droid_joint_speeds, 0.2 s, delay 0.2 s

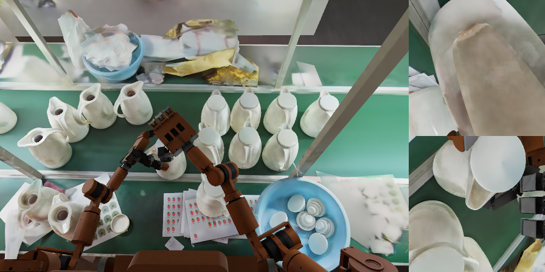R joints 128 -114 -107 -60 32 22 -51, 529 116 224, -9 -12 -99, -98 20 6, 88, tips -130 -41 141, -193 -141 128, -169 -170 124, -144 -196 112. L joints -92 -77 -83 78 46 29 65, 519 140 126, -49 -76 -43, 76 -13 -63, 89, tips -127 32 147, -188 154 115, -162 182 115, -131 203 105. Camera 27 -47 1271, 47 2 -88, 1 -100 -2

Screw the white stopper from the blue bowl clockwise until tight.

[0.69, 0.34, -0.35, 0.45, 1.09, 0.46, -0.19, 0.22, 0.000, 0.000, 0.000, 0.000, 0.000, 0.000, 0.000, 0.000, 0.000, 0.000, 0.000, 0.000, 0.00, 0.00, 0.00, 0.00, 0.00, 0.00, 0.00, 0.28, 0.000, 0.000, 0.000, 0.000, 0.000, 0.000, 0.000, 0.000, 0.000, 0.000, 0.000, 0.000]
